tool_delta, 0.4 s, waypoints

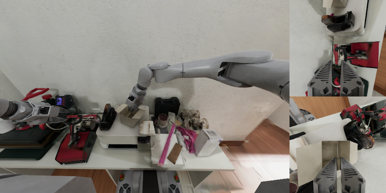R -107 438 493, -37 90 21, -79 -43 43, 13. L -496 390 390, -4 77 64, 4 64 -77, 36. Base. Camera 703, 0 54 84, 100 1 0

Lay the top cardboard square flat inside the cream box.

R503499486500500500502 L500500500500500500501 B500500500
